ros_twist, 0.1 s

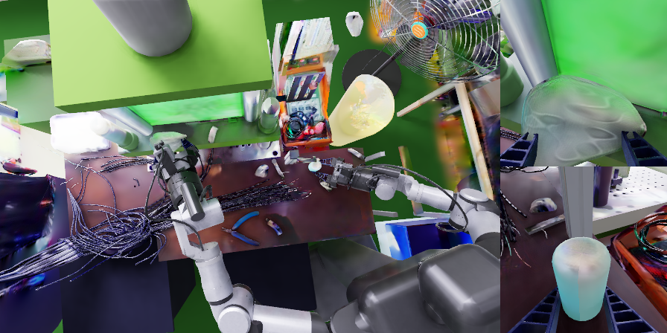R 426 10 24, 60 72 -35, 77 -64 0, 41. L 655 466 382, 88 6 -47, 7 -100 0, 73. Camera 407 302 1316, 10 -4 -99, -39 -92 0

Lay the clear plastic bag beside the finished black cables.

right_twist: {linear: {x: 0.000, y: 0.000, z: 0.000}, angular: {x: 0.00, y: 0.00, z: 0.00}}
right_gripper: {position: 0.000}
left_twist: {linear: {x: -0.008, y: 0.004, z: 0.001}, angular: {x: 0.00, y: 0.00, z: 0.00}}
left_gripper: {position: 0.066}
